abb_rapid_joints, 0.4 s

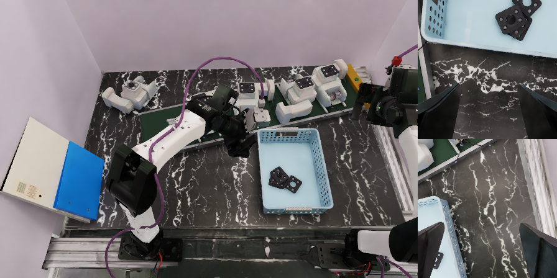R joints -5 75 79 -48 5 6, 345 -344 255, 71 -16 -69, -22 -98 -1, 89. L joints -34 98 82 -42 33 37, 296 14 156, 6 -70 -71, -99 -15 6, 65. Camera -182 65 968, 52 7 -85, 5 -100 -5
T_ROB_R: MoveAbsJ [-4.9,75.5,79.4,-47.7,4.7,6.3], vmax, fine, tool0;
T_ROB_R: g_MoveTo 89.1;
T_ROB_L: MoveAbsJ [-34.1,98.5,82.3,-42.3,33.0,36.5], vmax, fine, tool0;
T_ROB_L: g_MoveTo 65.4;

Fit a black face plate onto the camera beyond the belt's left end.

T_ROB_R: MoveAbsJ [-12.4,76.4,83.2,-52.4,-0.3,1.3], vmax, fine, tool0;
T_ROB_R: g_MoveTo 89.5;
T_ROB_L: MoveAbsJ [-39.2,107.1,89.2,-44.4,40.2,46.0], vmax, fine, tool0;
T_ROB_L: g_MoveTo 64.4;
